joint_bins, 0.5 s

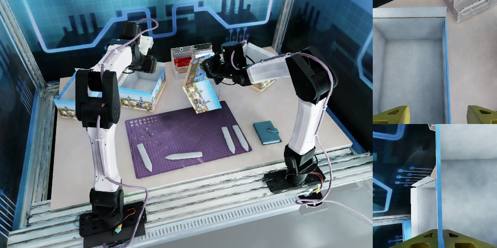R joints 21 97 58 17 -6 74, 464 -106 178, 82 43 -38, -23 -37 -90, 2. L joints -19 110 99 -36 6 5, 491 112 199, 60 -32 -74, -47 -88 0, 42. Camera -438 176 856, 67 -16 -73, -24 -97 -1

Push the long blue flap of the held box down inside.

135 138 127 150 161 144 0 128 128 126 129 128 128 116
